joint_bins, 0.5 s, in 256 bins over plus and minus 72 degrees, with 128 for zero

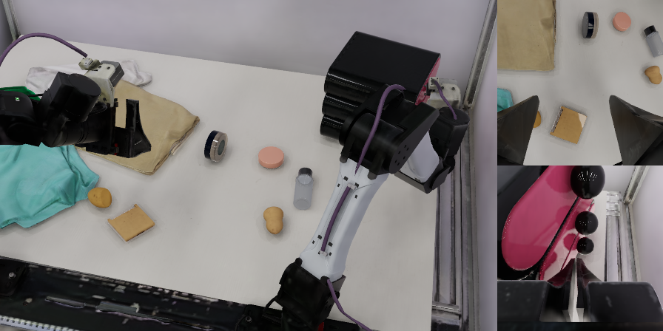R joints -31 119 58 47 -36 -8, 496 -482 89, 97 12 -19, 12 -99 -1, 3. L joints -57 65 44 -14 -29 -33, 235 64 180, 79 -34 -51, -27 -94 21, 84. Camera -659 -363 1048, 70 15 -70, 21 -98 0

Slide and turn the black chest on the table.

129 123 123 128 129 128 7 128 128 128 128 128 128 255
